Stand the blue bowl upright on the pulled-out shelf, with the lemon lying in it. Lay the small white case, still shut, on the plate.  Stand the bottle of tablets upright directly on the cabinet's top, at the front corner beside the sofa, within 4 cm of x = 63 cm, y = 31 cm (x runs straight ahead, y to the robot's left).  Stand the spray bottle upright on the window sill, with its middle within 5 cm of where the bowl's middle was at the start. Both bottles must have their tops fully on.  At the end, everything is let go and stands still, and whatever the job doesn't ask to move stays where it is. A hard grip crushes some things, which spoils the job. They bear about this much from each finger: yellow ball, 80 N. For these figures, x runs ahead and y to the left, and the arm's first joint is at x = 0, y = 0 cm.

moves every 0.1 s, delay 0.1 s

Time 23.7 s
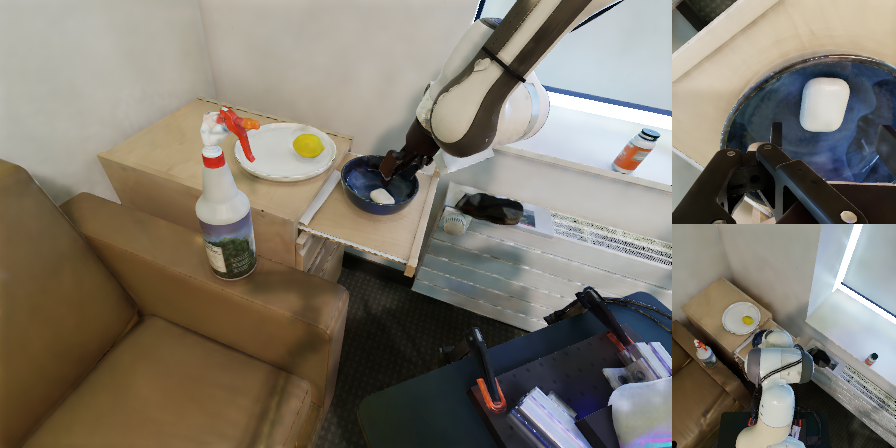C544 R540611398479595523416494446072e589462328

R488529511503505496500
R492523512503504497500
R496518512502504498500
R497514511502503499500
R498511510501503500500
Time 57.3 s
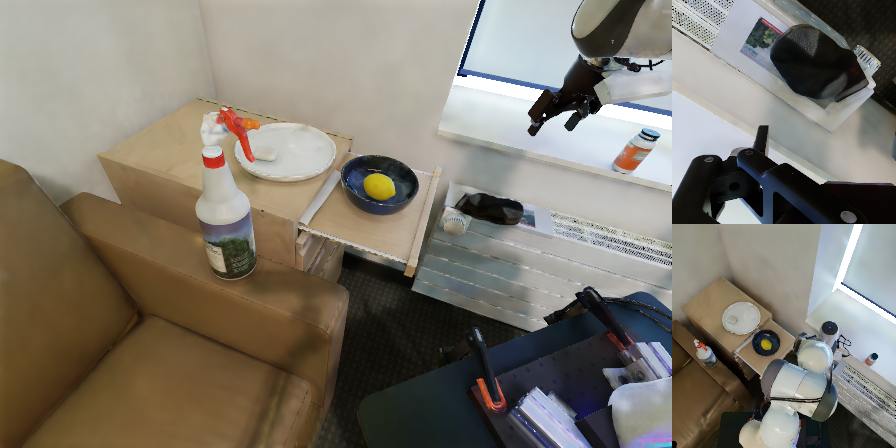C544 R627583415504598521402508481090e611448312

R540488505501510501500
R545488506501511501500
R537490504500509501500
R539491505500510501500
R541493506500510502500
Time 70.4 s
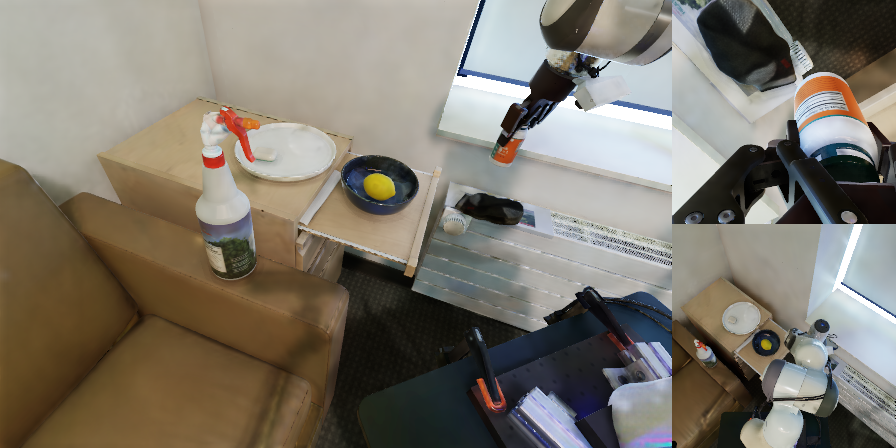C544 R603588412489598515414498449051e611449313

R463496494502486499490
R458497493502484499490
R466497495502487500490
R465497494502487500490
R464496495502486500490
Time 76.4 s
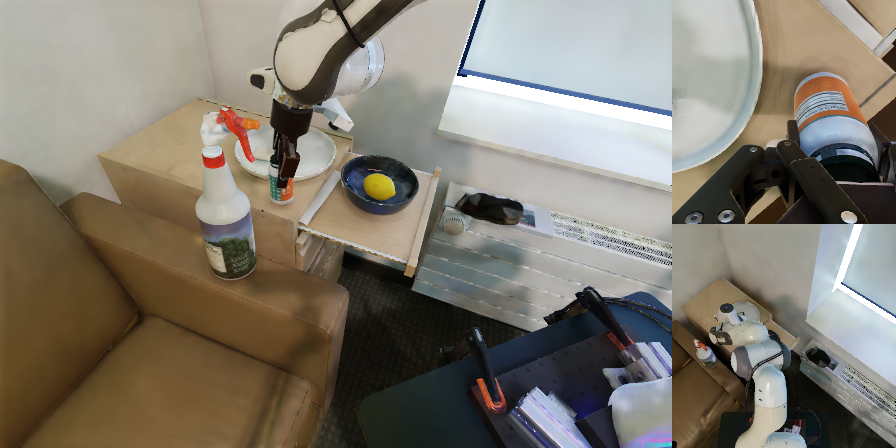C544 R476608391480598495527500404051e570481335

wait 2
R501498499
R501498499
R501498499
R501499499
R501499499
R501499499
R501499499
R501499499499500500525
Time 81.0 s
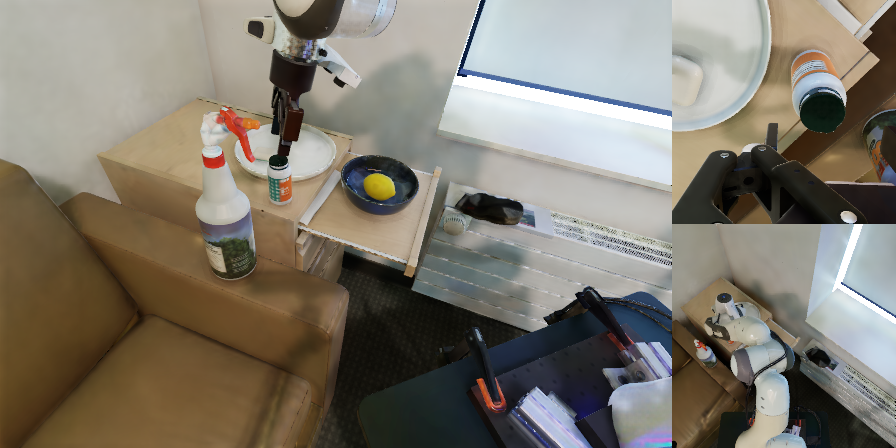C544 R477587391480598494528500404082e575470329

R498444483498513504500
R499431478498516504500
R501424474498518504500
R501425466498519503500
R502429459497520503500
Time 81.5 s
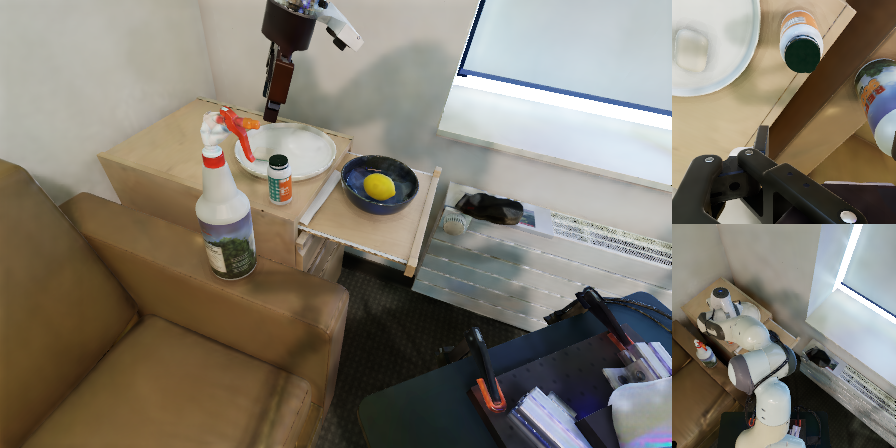C544 R474569387472596495516499401089e579461322

R500438448496521504500
R499446441496522504500
R500462444497520503500
R501476453499517502500
R502486463500514502500
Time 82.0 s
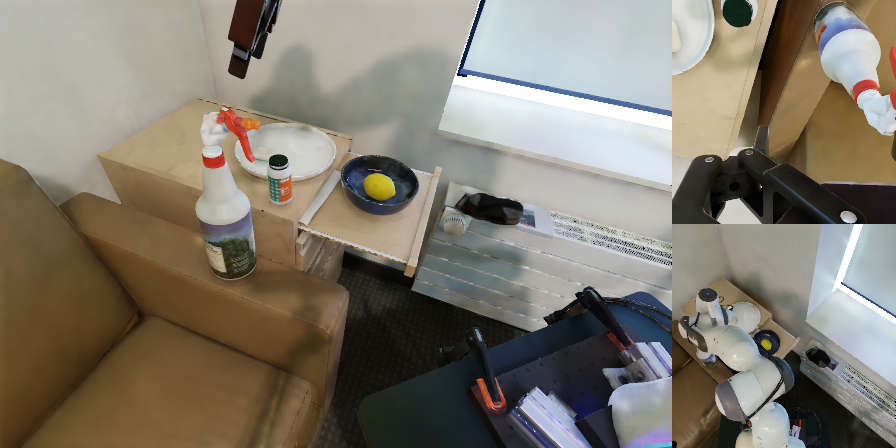C544 R470544367464593498492495400089e583445301

R501491473499511502500
R500493479499509502500
R498494487499507501500
R497494489499506501500
R495494490499505501500
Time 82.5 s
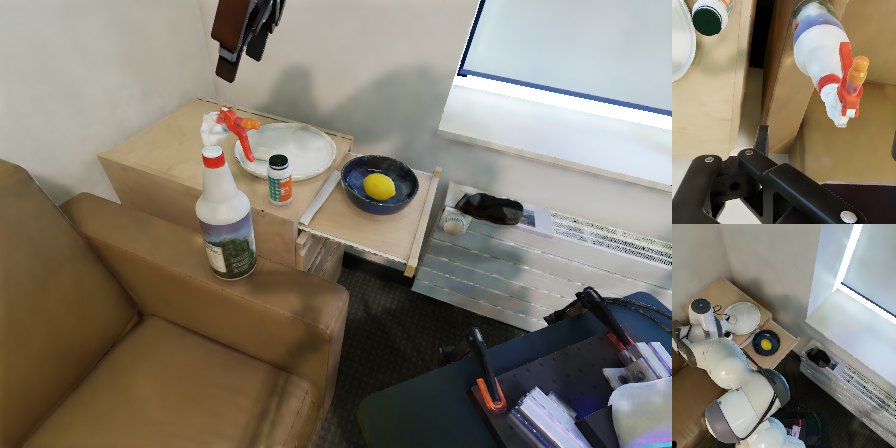C544 R471541357462593502482495402089e585441290

R493494489499505502500
R492494489499504502500
R492494488499504502500
R492494488499504502500
R493494490499504501500
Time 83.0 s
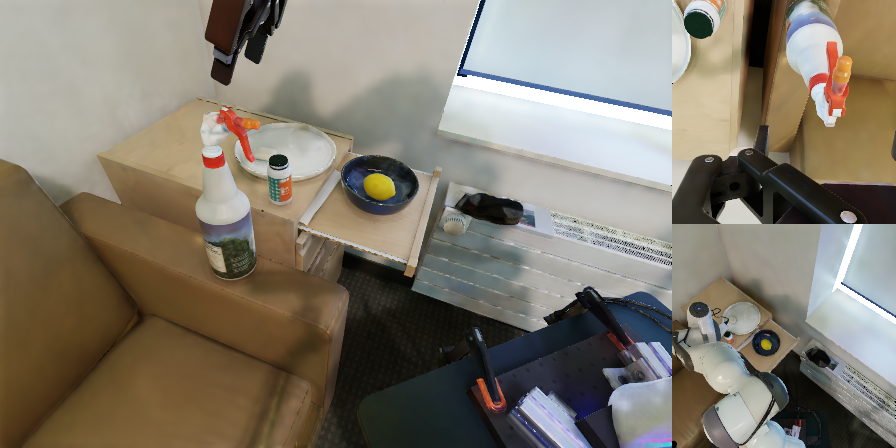C544 R470541354461592503479494402089e585440287

R493494492499503501500
R493494495499503501500
R493495496
R493495497
R493495497
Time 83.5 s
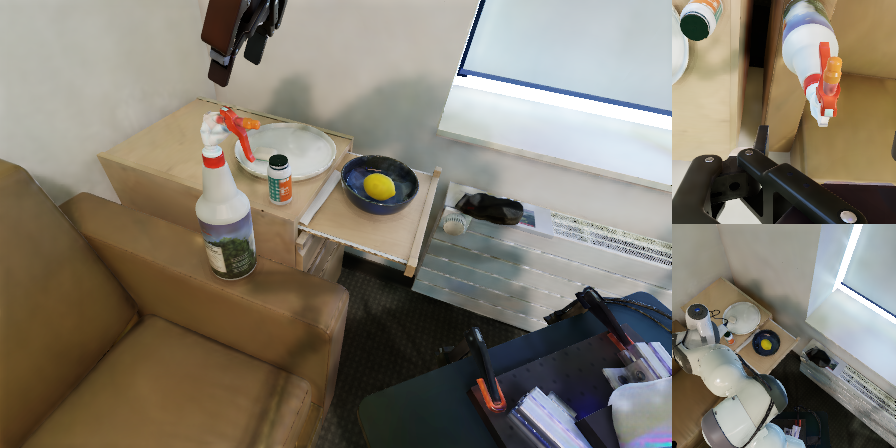C544 R470541352461592503477494403089e585440285

R493495497
R494496498
R496497500
R497497501
R498498502
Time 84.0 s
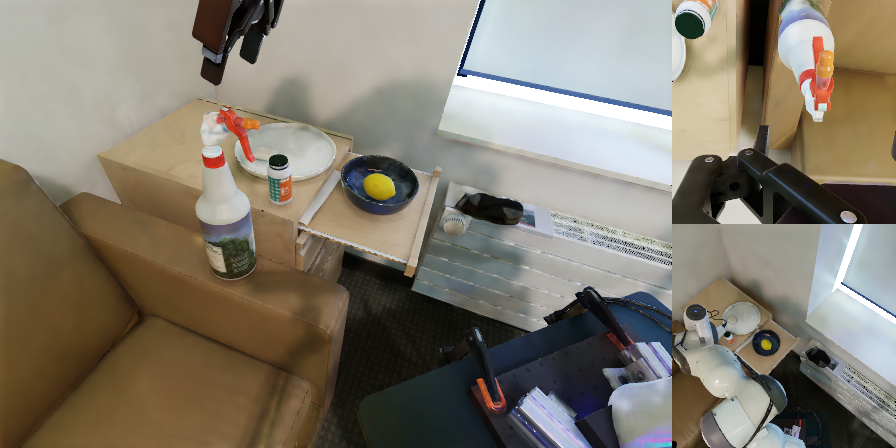C544 R469540351461592504475493403089e585439284

R498499501
hold
hold
hold
hold
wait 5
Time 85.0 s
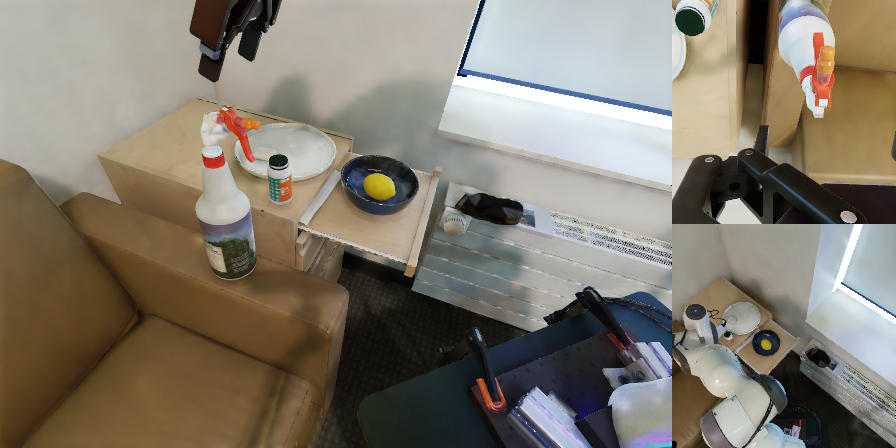C544 R468539352460592504475493403089e585440285

hold
hold
hold
hold
hold
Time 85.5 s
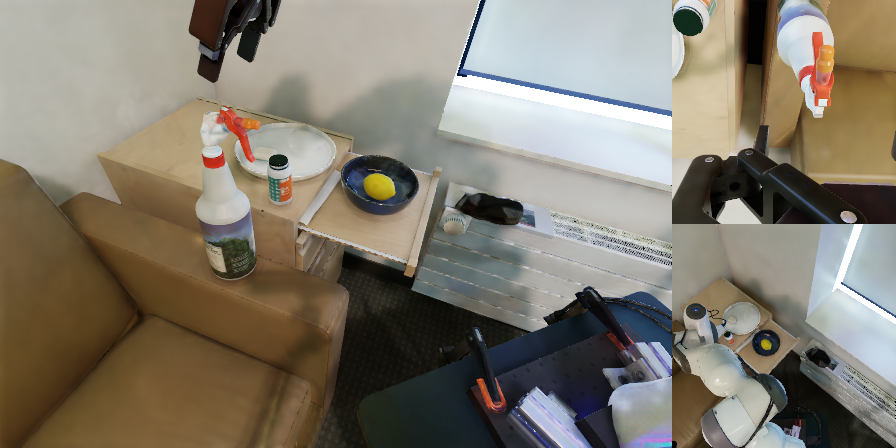C544 R468540352460592503475493403089e584440286

R498507500502497500500
R494514499503495499500
R488527499504493499500
R481537500505491500500
R481534502504493501500
R478538503502496502500
R477540505
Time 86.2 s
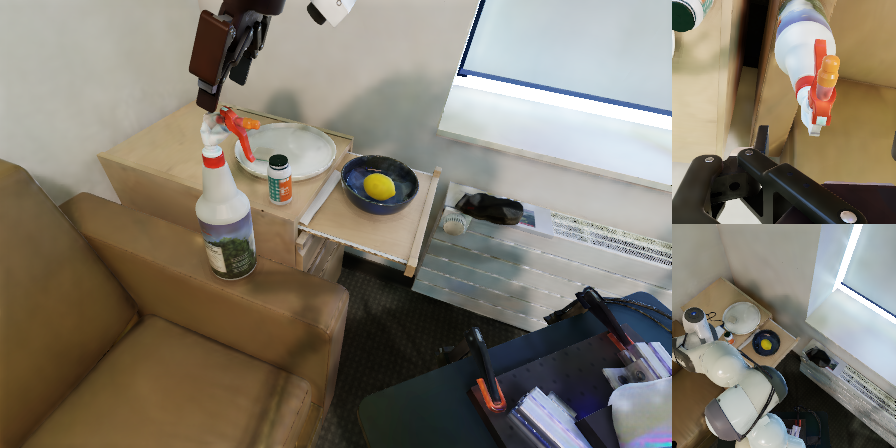C544 R466547350462593503483496402089e583442291

R479532506
R481528505
R482523504
R486514504503501502500
R489507503503501502500
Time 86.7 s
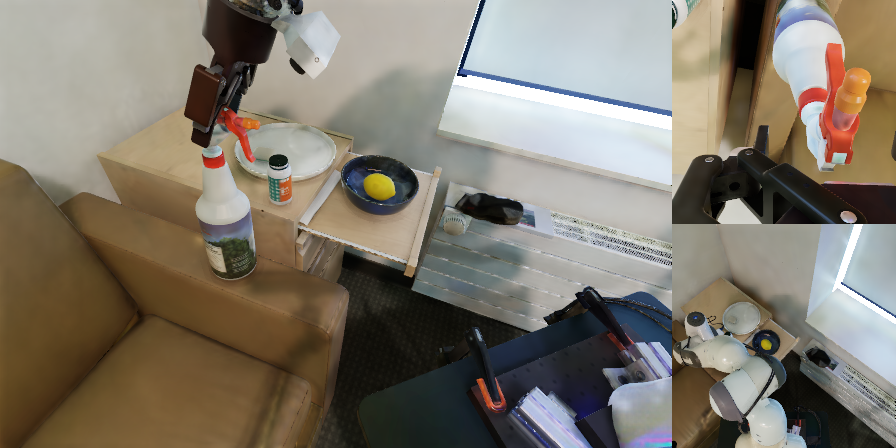C544 R461560351462593501485495401089e578447302

R492502503503501502500
R494498503503500502500
R495498503503500502500
R496498503503500502500
R497500502502500501460
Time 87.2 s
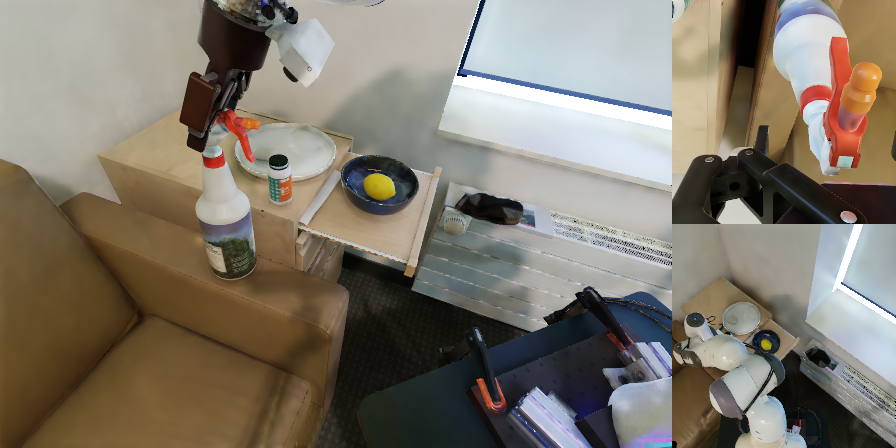C544 R459561351461592502484495401089e577448304

R498501501501500501460
R500501500501500500460
R500501500500500500460
R501501500500500500460
R501500500500500500460
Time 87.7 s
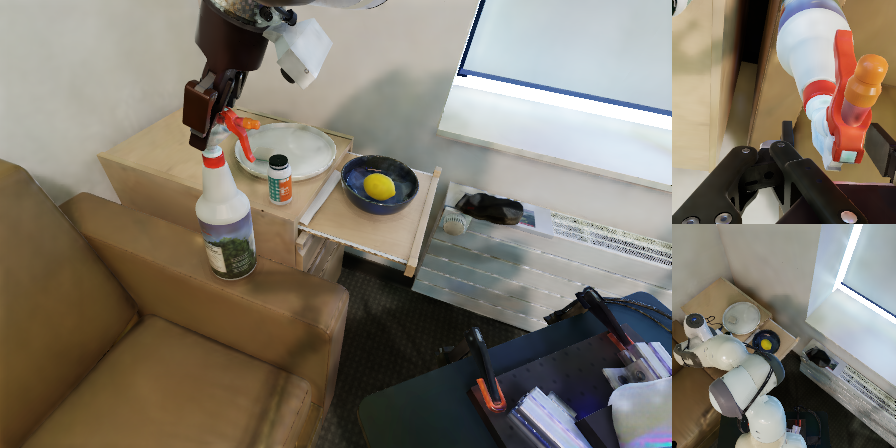C544 R458561352461592503484497401053e576449304

R501500500500500500460
R501500499500500500461
R501500499500500500471
R501500499500500500478
R501500499500500500478
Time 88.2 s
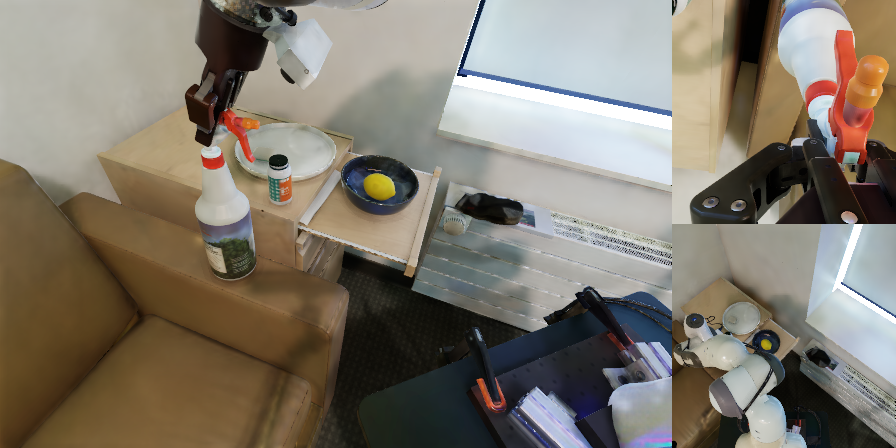C544 R458561352460592503484497401022e576449304

R501500499500500500478
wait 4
R501492499
R501485499
R501470499
R502456500
R502450500
R503449500
R503461500
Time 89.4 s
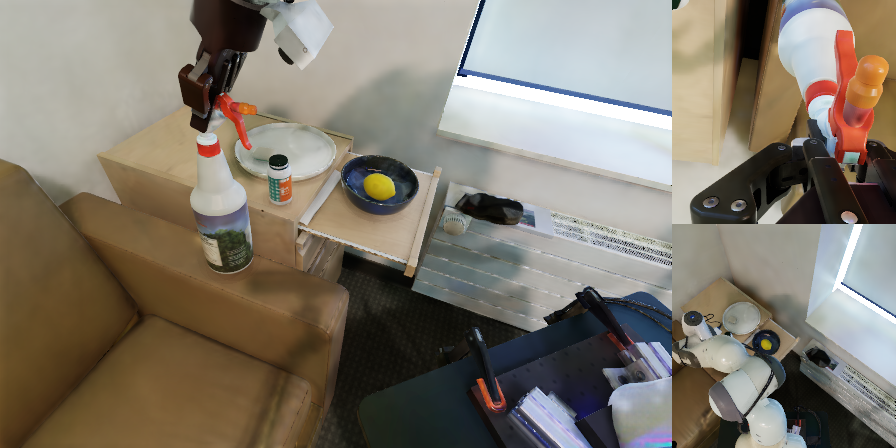C544 R458555352460591504483497402021e578447301

R503473499
R502483499
R501488499
R501489499
R500489499
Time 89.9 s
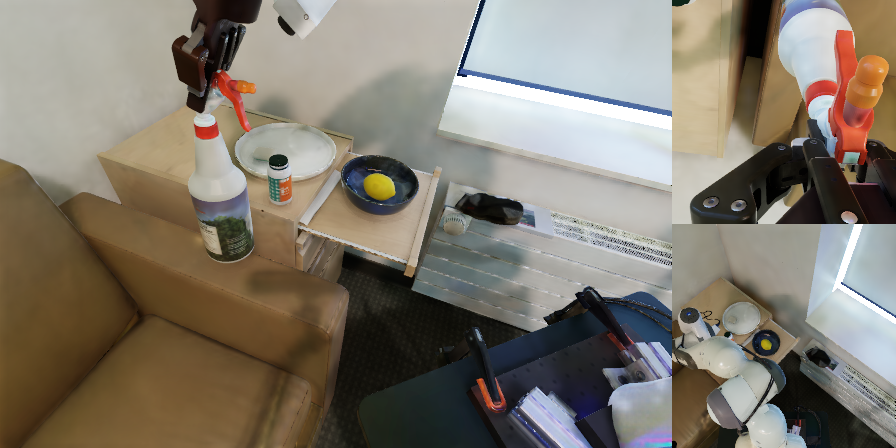C544 R458549352460592505482498402021e579445298

R500489500
R500490500
R500493500
R500497500
hold
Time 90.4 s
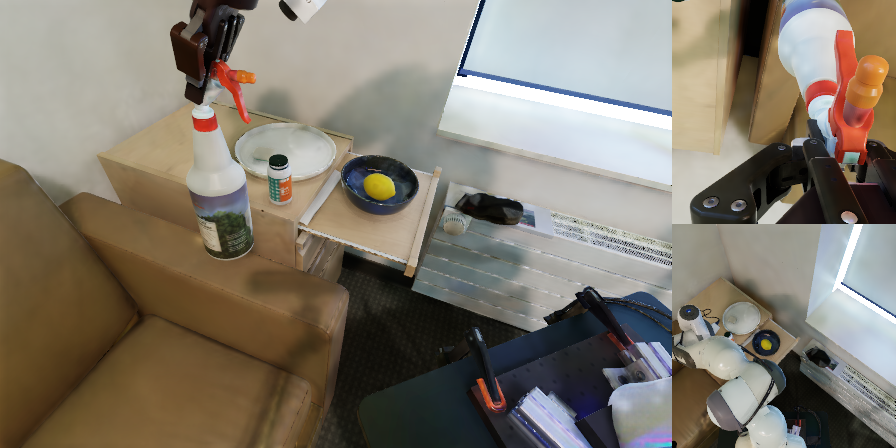C544 R458546352460592503484497401021e580444297

hold
R500502500
R500502500
R500502500
R500502500
R500502500
R500502500
R500502500
R500502500
R505496503500502500490
R511490506500504500490
R525476513500509500490
R539463519501512499490
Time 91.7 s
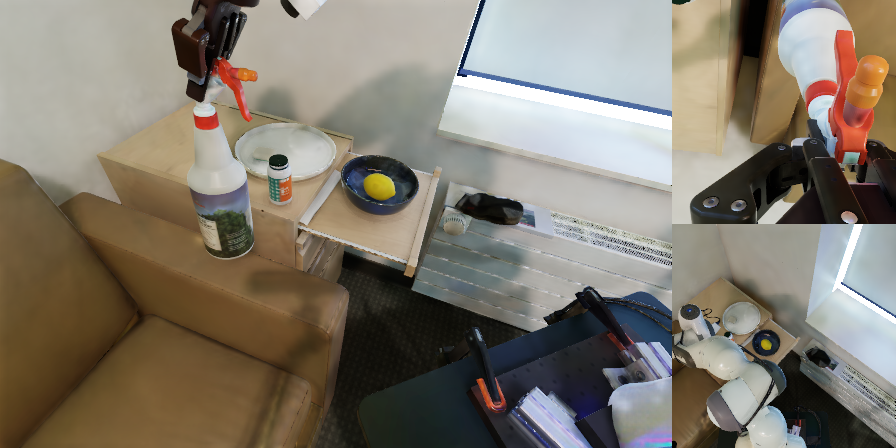C544 R459545353460592503482495402021e581444295

R548461520502513498490
R552463519504513497490
R552469516504512497490
R541479509503509498490
R542486511503509498490
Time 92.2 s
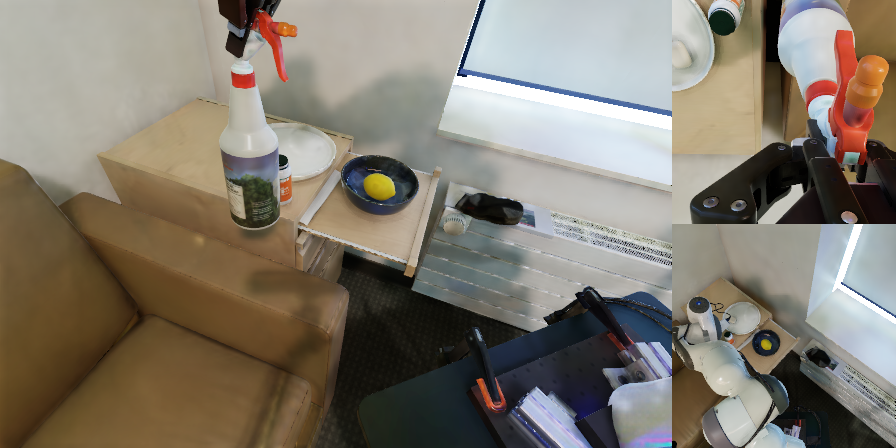C544 R471535361461592508468495405021e585439285

R544490514502510498490
R548491518502511498490
R541492515502509498490
R542493516502509499490
R543494516502509499490
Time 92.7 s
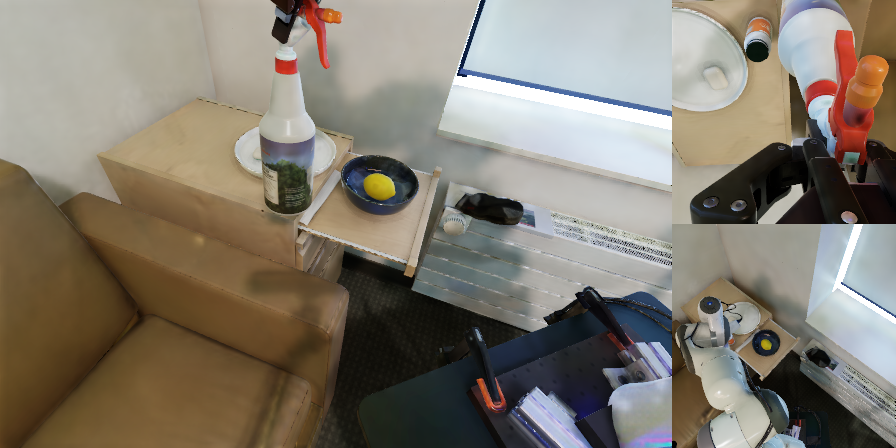C544 R485531366463592513457496410021e588438276

R547495518502510499490
R540496514502508499490
R541496515502509499490
R542495515501509499490
R546495518502510499490
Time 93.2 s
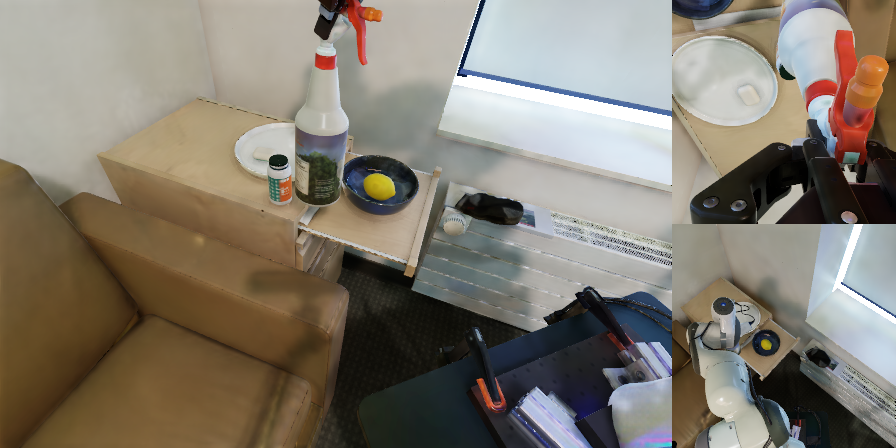C544 R498531373465592518448496415021e590437271

R539495514502508499490
R540495514502509499490
R541495515501509499490
R545495517501511499490
R538496514501509499490
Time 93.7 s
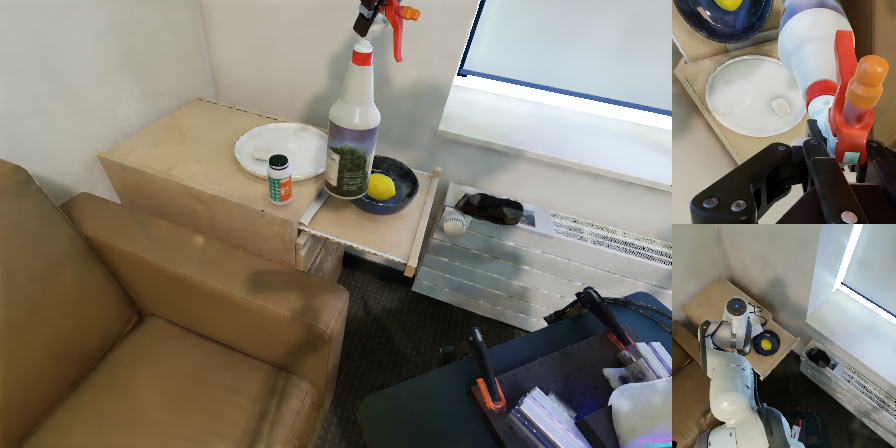C544 R513531380468592522438497422021e592437268

R539496515501509499490
R540496515501510499490
R545496517501511499490
R537495514501510499490
R539495515501510499490
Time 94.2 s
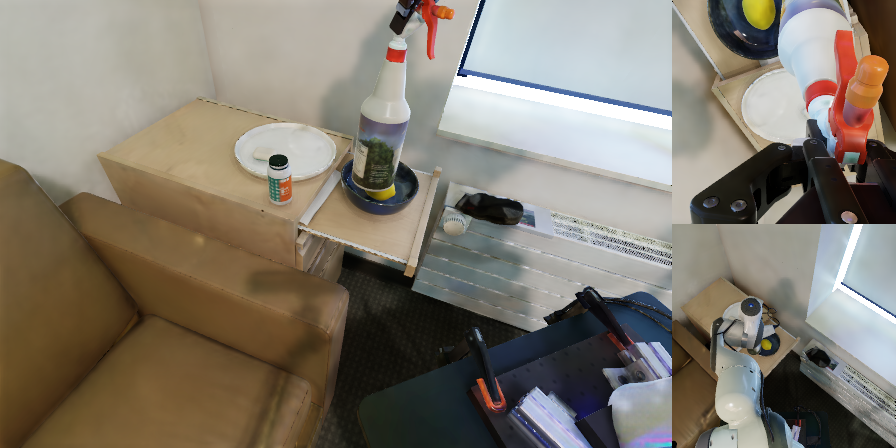C544 R527531387471592525430497429021e593437267

R540495515501510499490
R545496518501512499490
R538496514501510499490
R539496515501511498490
R540496516502511498490
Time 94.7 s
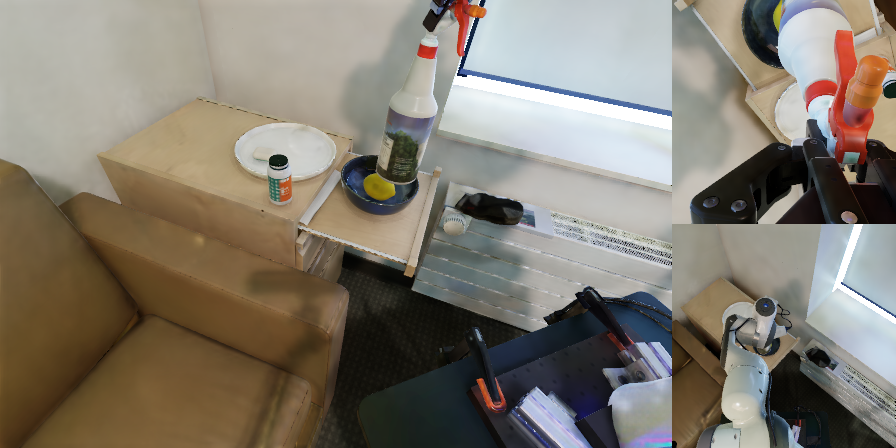C544 R539531393473592528423497436021e594436267

R545496519502512498490
R539497516502510497490
R541497517502511497490
R541497519502511497490
R545498521502512497490
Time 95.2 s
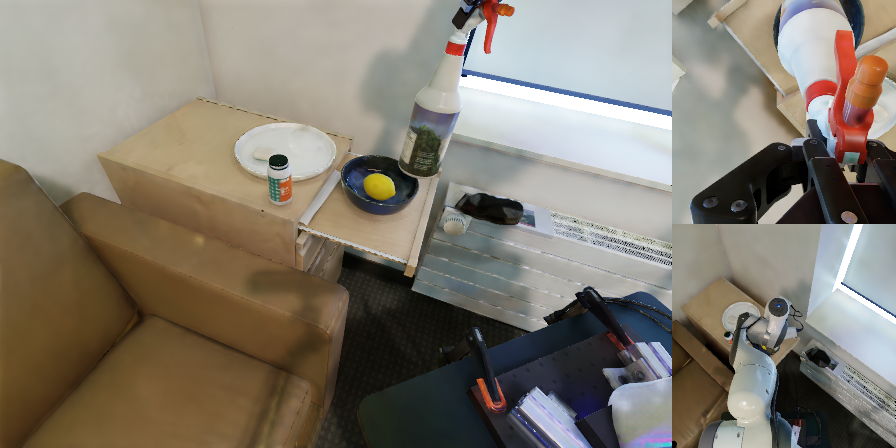C544 R554530399476592531416496446021e594436268

R537498519502510498490
R538499521502511498490
R539499524502511498490
R543499528502512498490
R535499525502510498490
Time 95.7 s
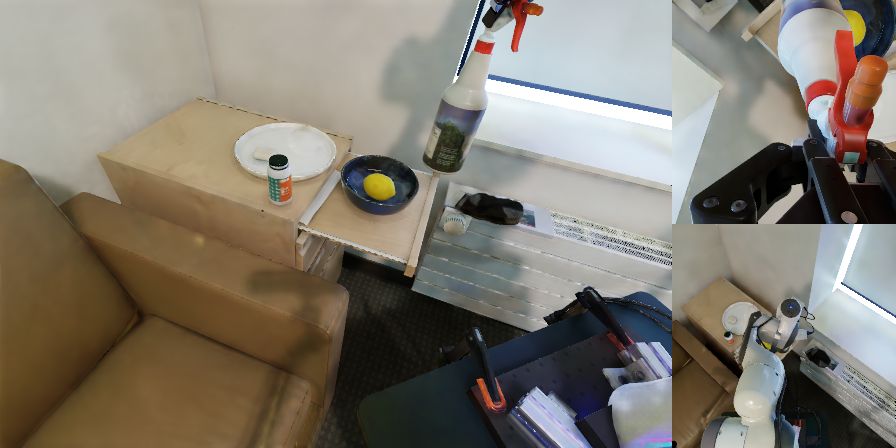C544 R566530403480592533411497454021e595436269

R536498528502511498490
R537498530501511498490
R542497532502512498490
R535498529502510498490
R536498529502510498490
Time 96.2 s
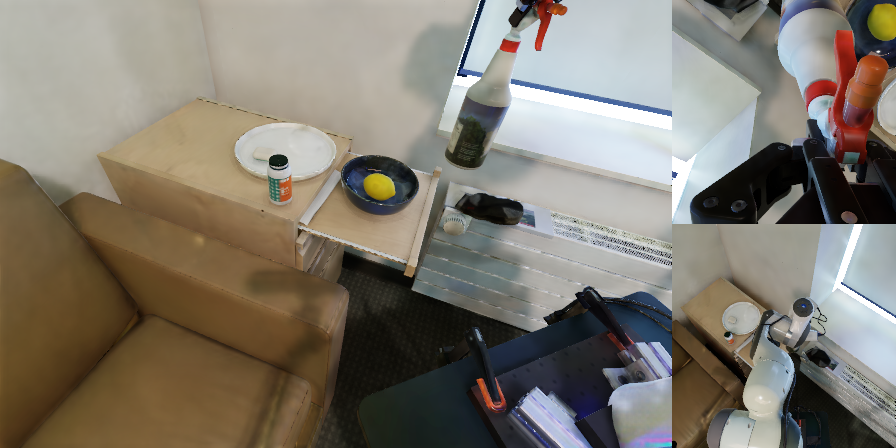C544 R580530409485592535406498465021e597436273

R538498530501511498490
R542498532502512498490
R535498529502510498490
R537498530502510498490
R538498531501511499490
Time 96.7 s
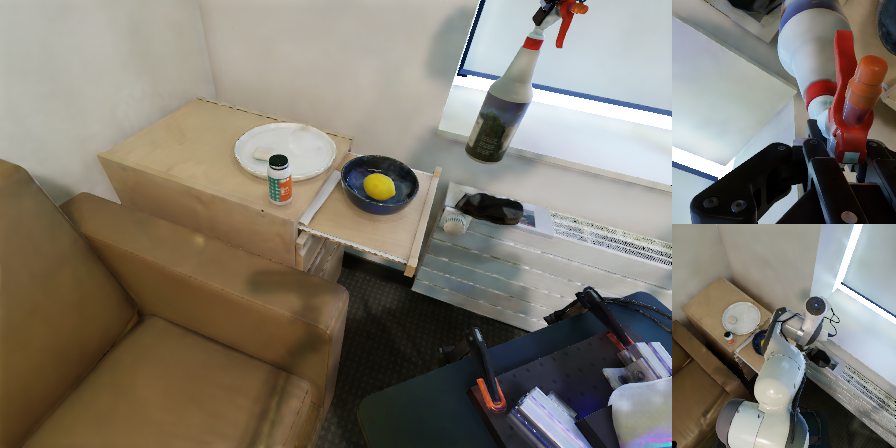C544 R595530416490592537403498477021e599437279

R543498533502512498490
R536498529502510498490
R538499529501510498490
R539499530501510498490
R543498532501511498490
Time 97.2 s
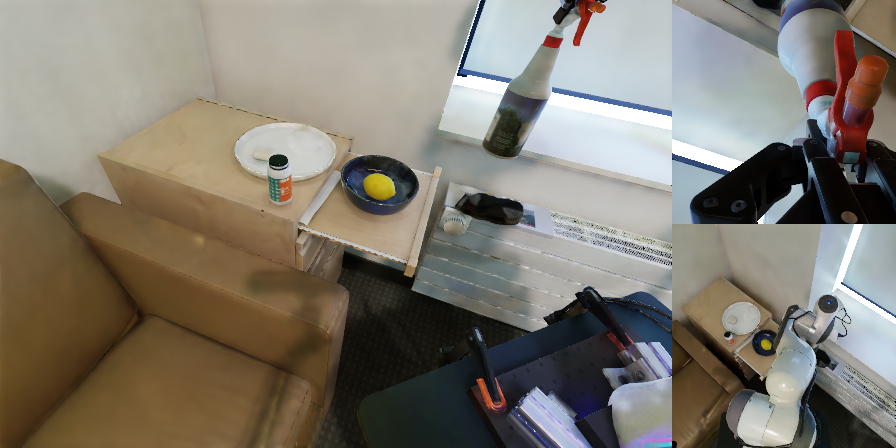C544 R608530423494592538401498488021e602437285

R536498528501510498490
R538499529501510498490
R540499529501511498490
R544499531501512498490
R537499527501510498490
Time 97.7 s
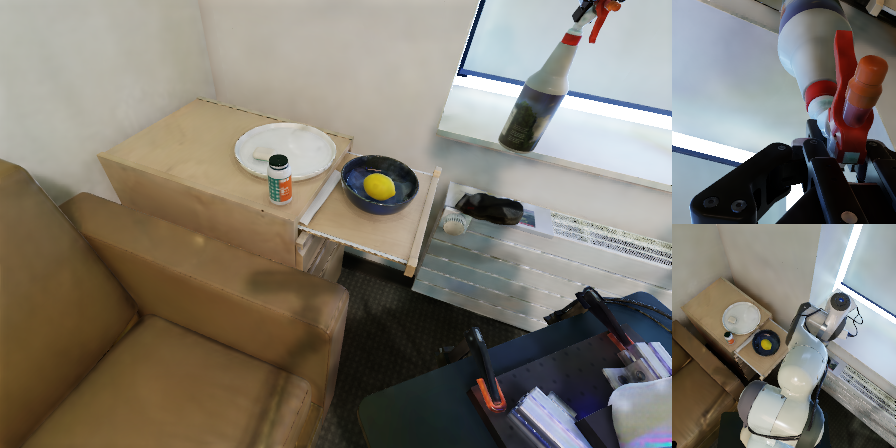C544 R621530430498592539400498500021e606439291

R538499527500510498490
R540499528500510498490
R544499530500511498490
R537499525500509498490
R539501526499510498490
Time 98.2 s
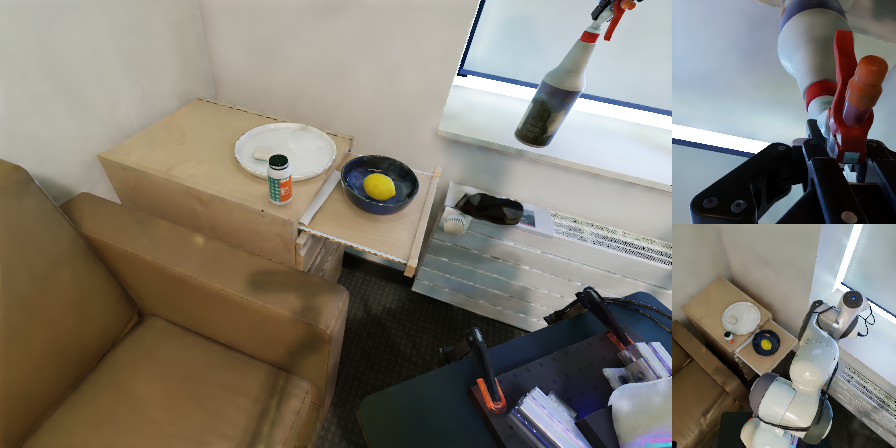C544 R635530437503592540401498511021e610442298

R541501527499511498490
R545501529499512497490
R538501525499510497490
R534509523499509497490
R528514521499507498490
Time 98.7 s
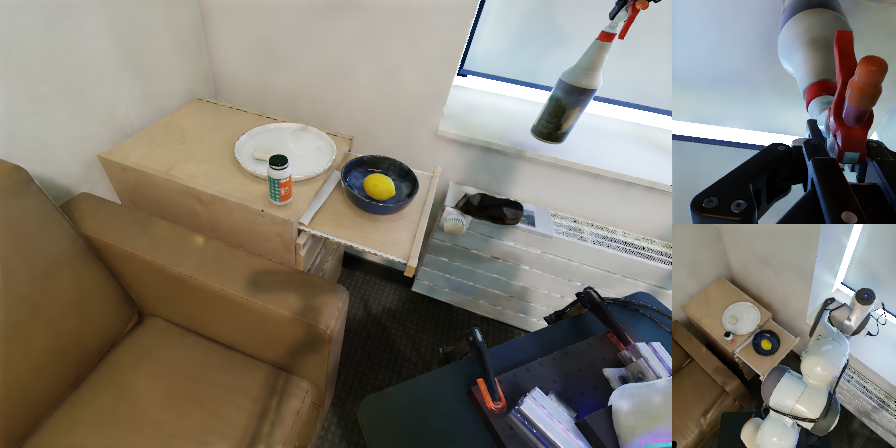C544 R648531443507592539402499522021e614445305

R525517519499506498490
R523516518499506498490
R521513517500505497490
R517508515500504497490
R514506513501503497490
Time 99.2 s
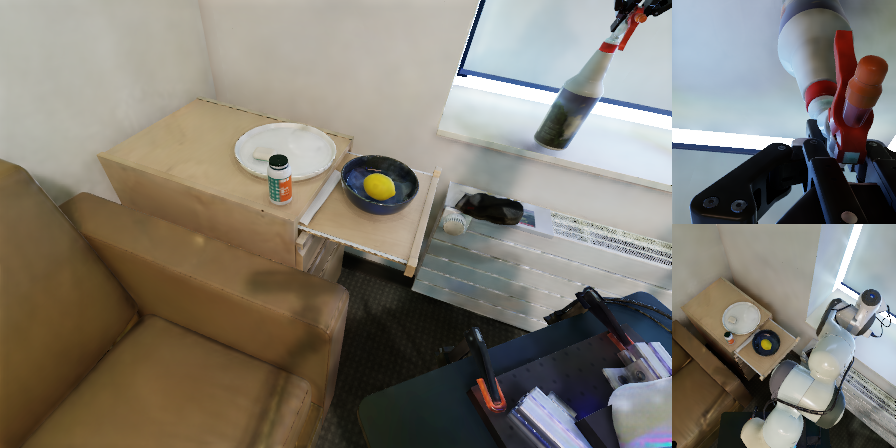C544 R655536446509592537404498527021e617449311

R511506511501503497490
R510506510501502497490
R510507510501502497490
R510508511502502497490
R510507511502502496490
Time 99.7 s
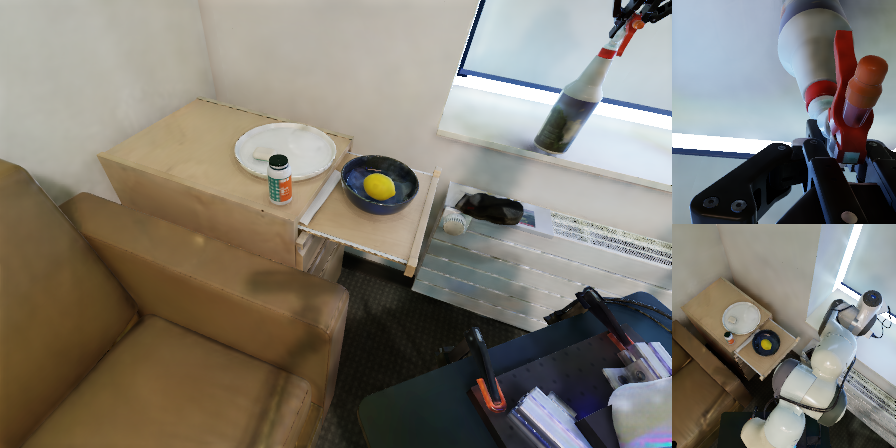C544 R657540447509593536404498528021e618451313

R509505511502502496490
R508502510502502496490
R507502509501502497490
R507502509501501497490
R507502509501501497490
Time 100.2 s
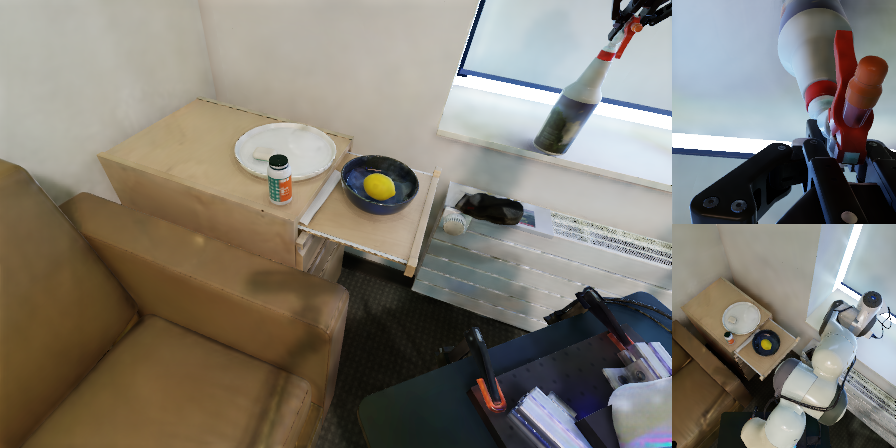C544 R657541448509592537404498528021e618451314

R506502508501501497490
R504502506
R502502503
R500502501
R500502499
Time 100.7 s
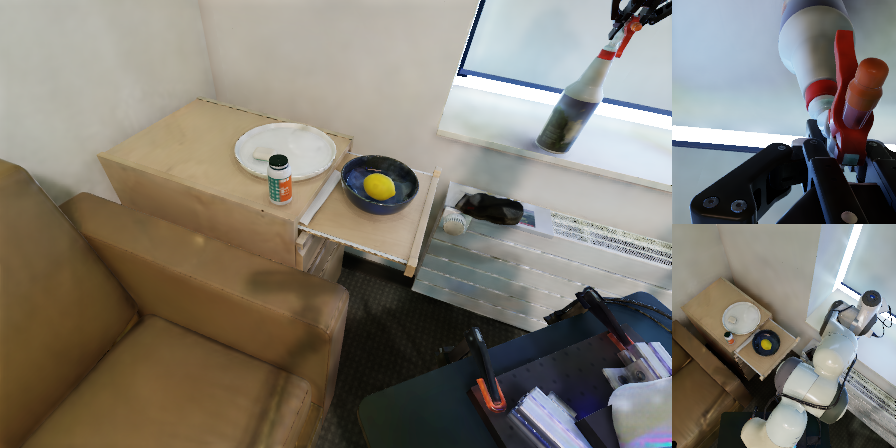C544 R659541450512592538404500529021e619452315

R500502499
R500502499
R500502499
R500502498
R500502498
R500502498
R500502498
R500502498
R500502498500500500540
R500502499500500500540
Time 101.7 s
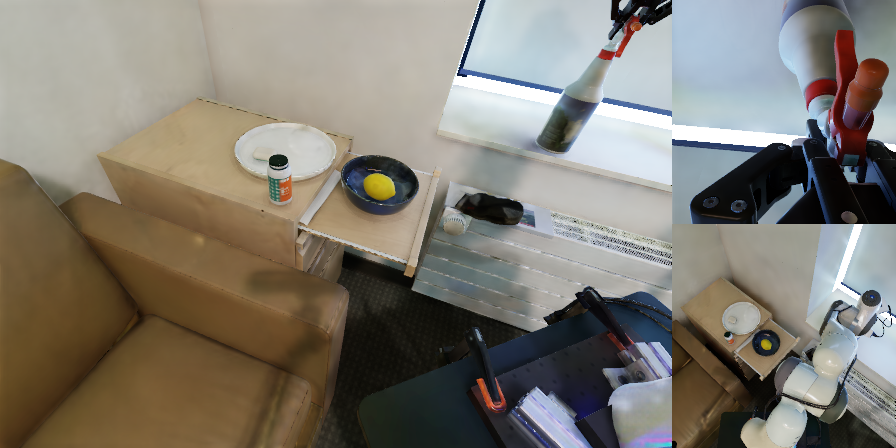C544 R659541450512592538404501529021e619452316

R500502499500500500540
R499500499500500500540
R497497499500500500531
R497496499500500500522
R497496499500500500513
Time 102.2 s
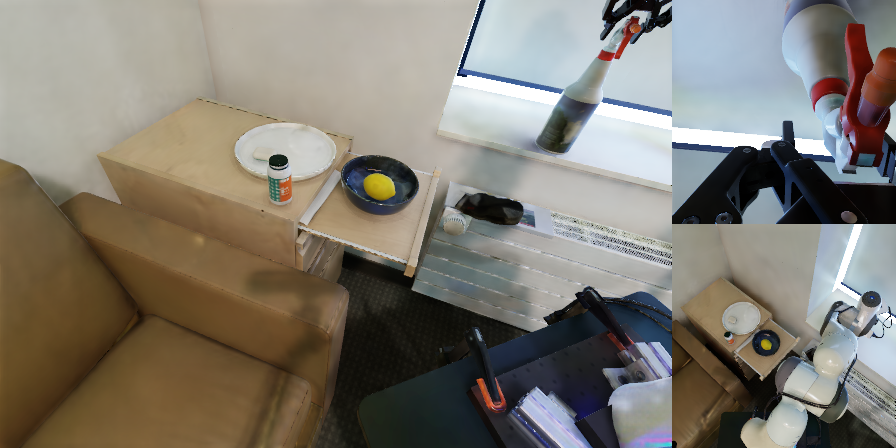C544 R660542450512592537404501529061e619453316

R498496499
R499496498
R499496498
R500497498
R500498498
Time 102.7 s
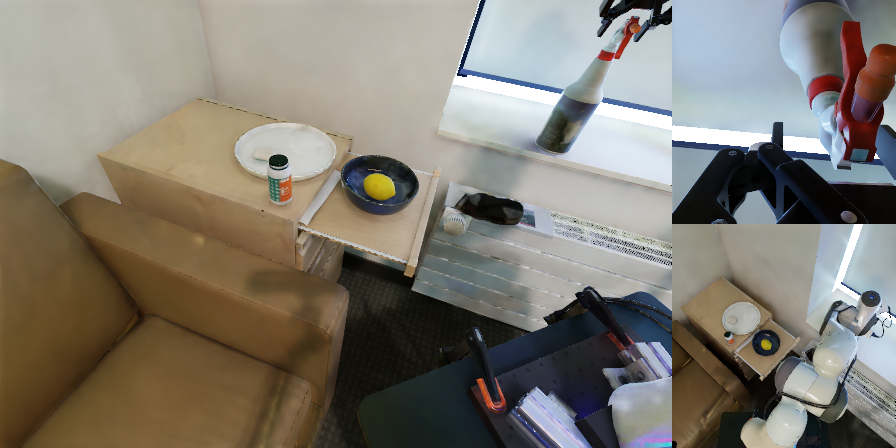C544 R659541451512592538404501529070e619453316

R499500498
R499501498
R499502498
R498493494
R497483490
R494464482499500500519
R492448474499500501519
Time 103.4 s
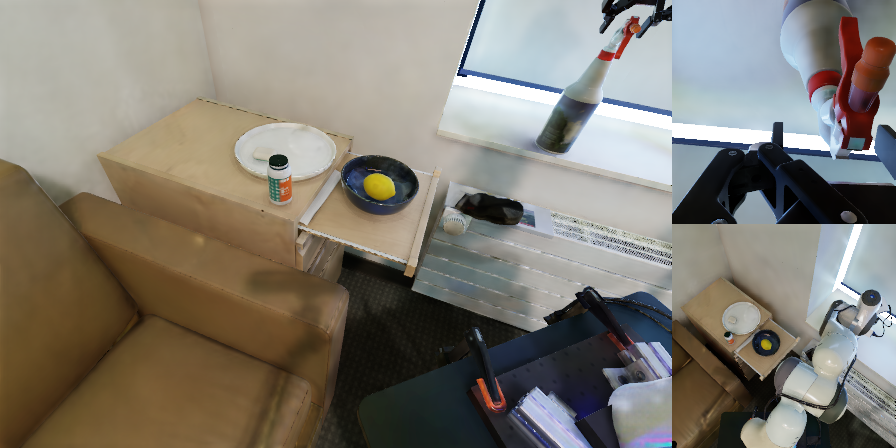C544 R659539450513592538404501529071e618451314

R490438468499500501517
R488433465499500501508
R489445468
R490458474
R492479483
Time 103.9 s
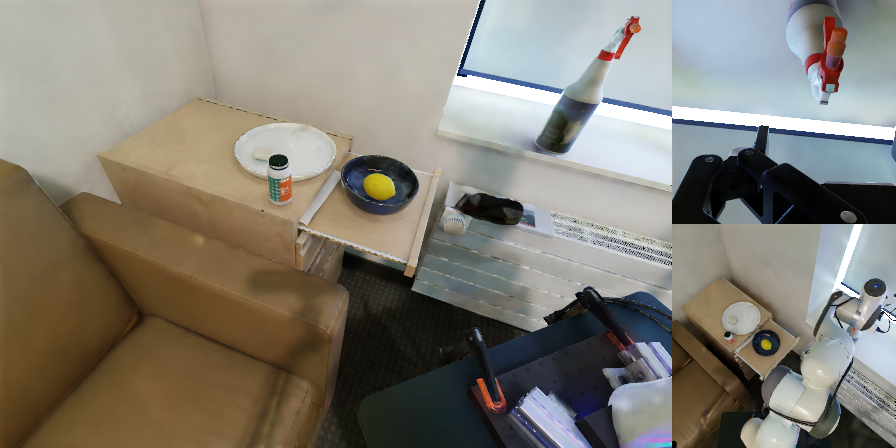C544 R657518442514591538405502530089e614445304

R494494491
R496504497
R496506499
R497505501
R497502502
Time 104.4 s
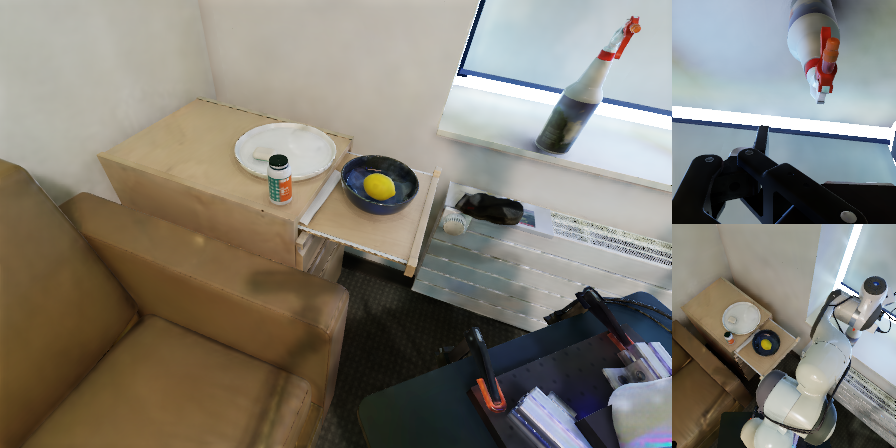C544 R656512438514592537405503530089e612442299

R498501502
R499500502
hold
hold
R501500502
